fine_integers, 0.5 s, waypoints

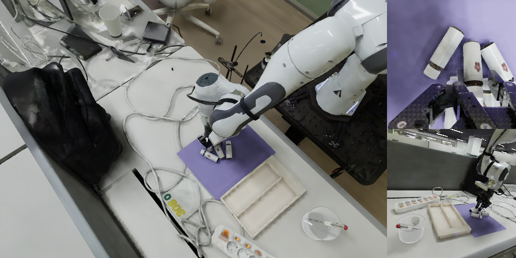R 504 -180 47, 4 30 -95, 99 -17 -1, 36. Camera 847 67 1041, -29 -33 -90, -76 65 1
50392,-18043,4729,-22323,-18813,-3340,3638

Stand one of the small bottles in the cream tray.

50145,-18057,6391,-22321,-18839,-3434,2
